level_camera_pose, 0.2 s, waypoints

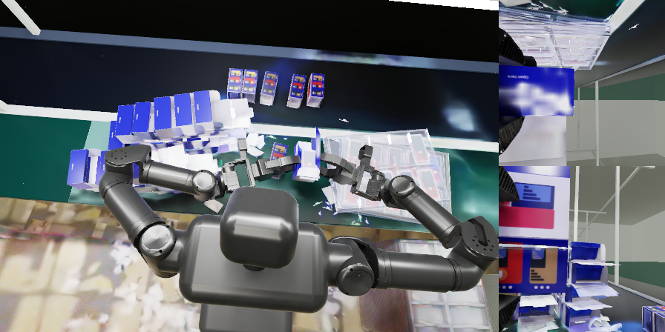R 222 916 346, -92 -10 37, -9 100 3, 94. L 172 929 339, 96 8 25, 9 -100 -1, 55. Camera 1122, 1 94 33, 100 -1 0
R556729337408490537491600503094 L543732335596508525509400499055

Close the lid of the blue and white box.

R552730336407490536490600502087 L543732335596508525509400499048
